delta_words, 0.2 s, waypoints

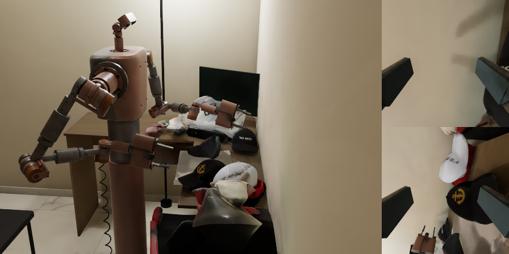R -98 711 1563, 98 17 -13, -19 98 -11, 78. L 302 699 2014, 93 23 -28, -22 97 7, 78. Camera 873, 0 34 94, 100 0 0

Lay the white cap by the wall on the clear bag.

R away 2 tipaway 0 open 1 L left 17 up 34 away 22 tipnear 1 ccw 5 tipright 5 open 1
